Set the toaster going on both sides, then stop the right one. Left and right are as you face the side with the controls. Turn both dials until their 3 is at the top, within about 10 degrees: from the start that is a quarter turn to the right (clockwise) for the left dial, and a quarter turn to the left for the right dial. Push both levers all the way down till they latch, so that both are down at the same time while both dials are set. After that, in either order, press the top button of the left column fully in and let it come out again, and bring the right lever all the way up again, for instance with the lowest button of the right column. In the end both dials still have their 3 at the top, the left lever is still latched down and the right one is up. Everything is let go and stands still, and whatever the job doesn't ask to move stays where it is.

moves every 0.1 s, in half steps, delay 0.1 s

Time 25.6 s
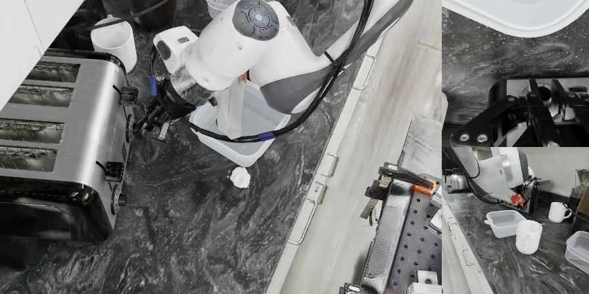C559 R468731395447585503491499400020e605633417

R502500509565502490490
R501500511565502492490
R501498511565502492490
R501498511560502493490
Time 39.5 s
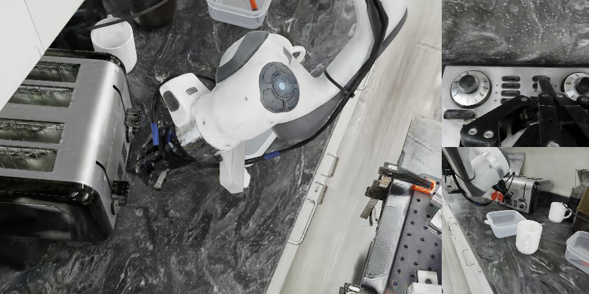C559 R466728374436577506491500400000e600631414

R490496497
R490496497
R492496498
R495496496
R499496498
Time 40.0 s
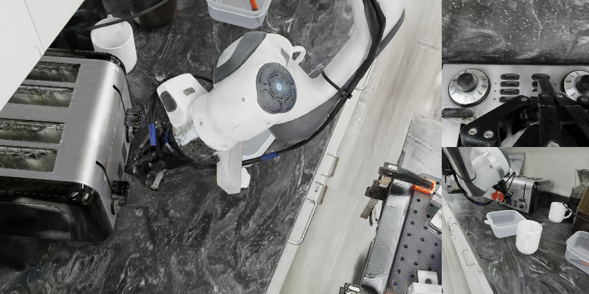C559 R465728373436577506491500400000e599631415

R500496500
R502496501
R502496501
hold
hold
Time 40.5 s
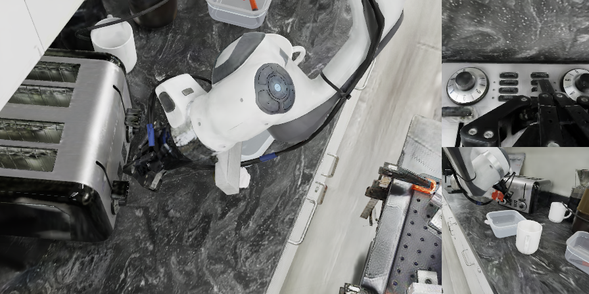C559 R464728373436577506491500400000e599631415

hold
R504500501
R504500501
hold
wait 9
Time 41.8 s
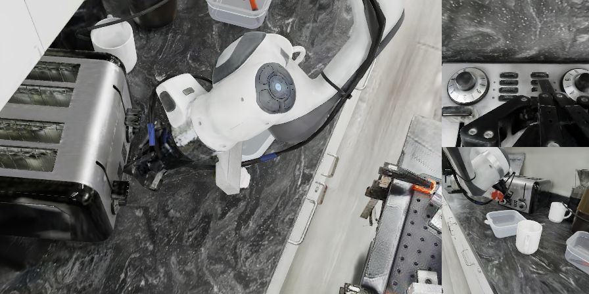C559 R465727373436577506491500400000e599631415

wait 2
R496500501
R493500502
R489500501
R487500502
R483500501
R480500503
R477500501
R475500501
R475502501
R479502500
R481504501
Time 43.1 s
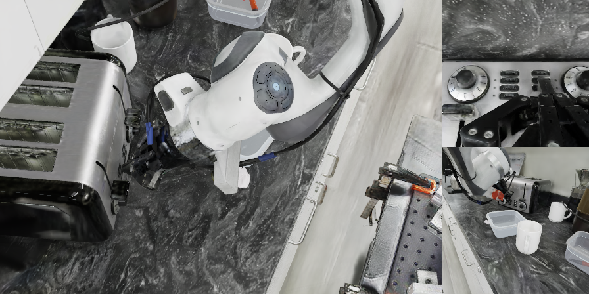C559 R464727373436577506490500400000e599631414

R483504501
R483504501
R485506500
R488506499
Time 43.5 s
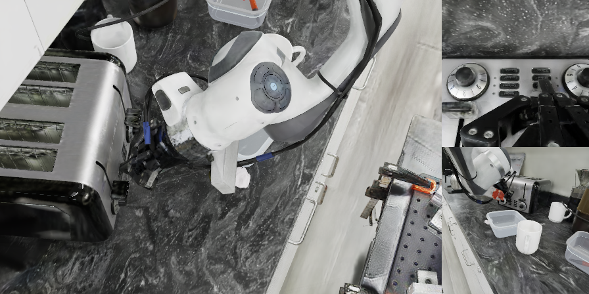C559 R463727373436577506490500401000e598631414

R490506499
R491504502
R491502502
R491500502
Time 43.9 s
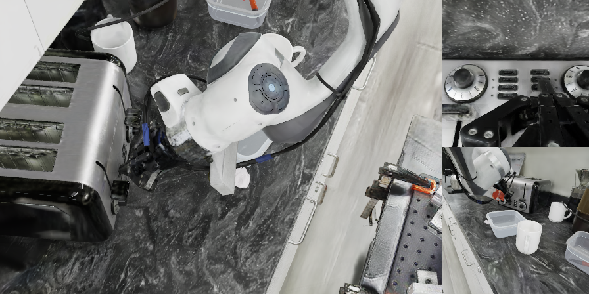C559 R463727373437577506490500400000e598632414

R491500504
R491500504
R510500503
R529500502
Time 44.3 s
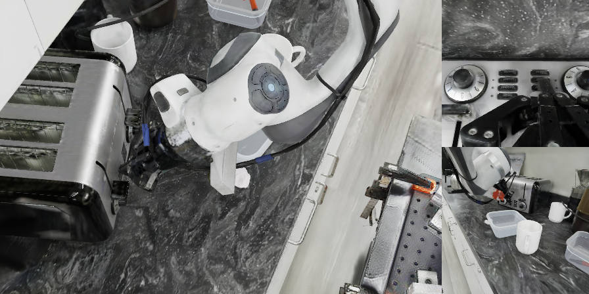C559 R463728373437577506490500400000e598632414

R540514520511502491500
R550528536522506481500
R547534545528508477500
R543534546530510477500
R530528538524508482500
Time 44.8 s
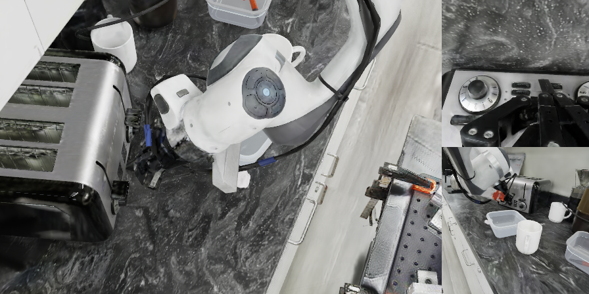C559 R466732377442581513488508401000e598631414

R520524533518504489500
R509514528512502493500
R501508523507500496500
R499504518505500497500
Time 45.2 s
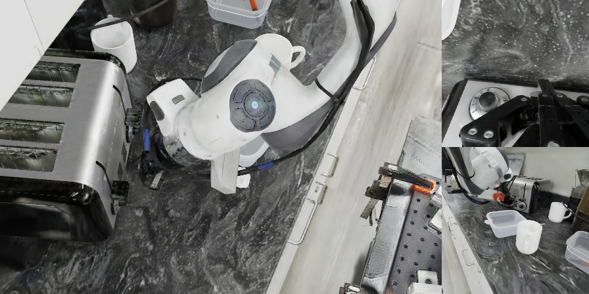C559 R467735381447582520486515402000e595629412

R497500512
R496500507
R496500505
R496502505
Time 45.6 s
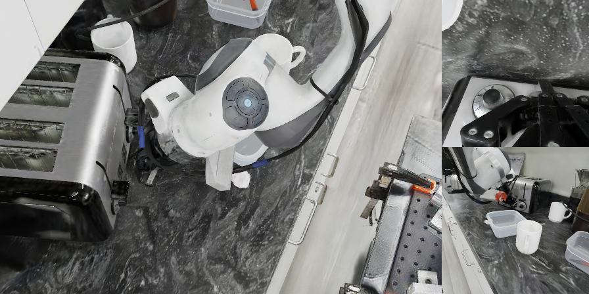C559 R464735382447582521486516402000e593630411

R496504505
R494502505
R490502505
R490500505
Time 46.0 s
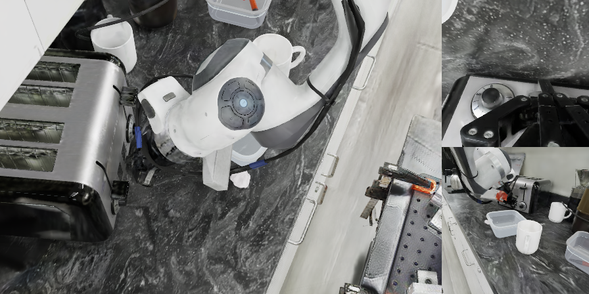C559 R464736382448583521486516402000e592630411

R490498505
R490498505
R490496505
R490494505
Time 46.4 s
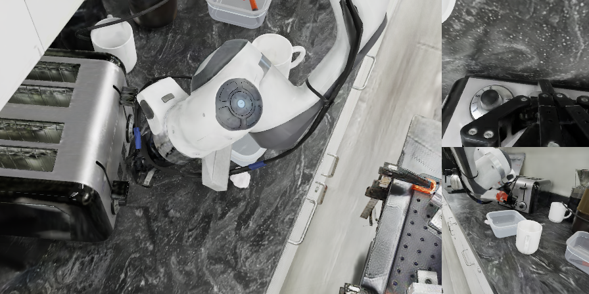C559 R464736382449583521486516402000e592630411

R490494505
R490494505
R490494505
R522484502499498504540
R554476499496496507540
R576442491491494508540
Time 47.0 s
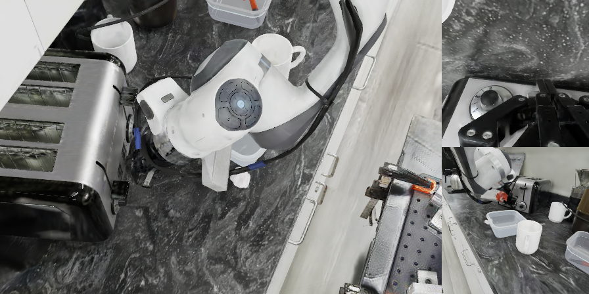C559 R464736382449583521486516402009e593629411

R595412482488494507540
R595386480486494506540
R592374477486494504540
R578372477488492505540
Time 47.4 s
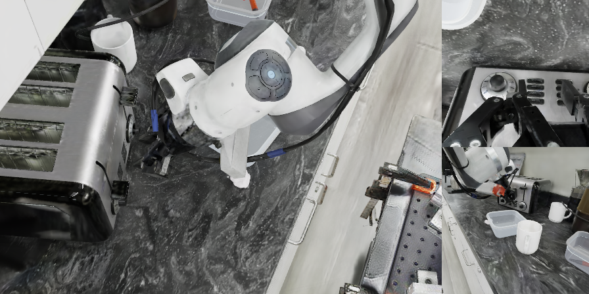C559 R471724381444582513487507401049e604625412

R565374477488492507536
R551418482493494504525
R541460487498496501516
R534494489501496498506
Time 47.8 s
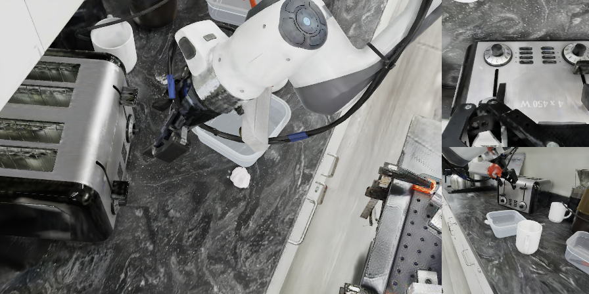C559 R476705379441580506489499401086e617617409

R528504489
R523502492
R522500496
R519500499
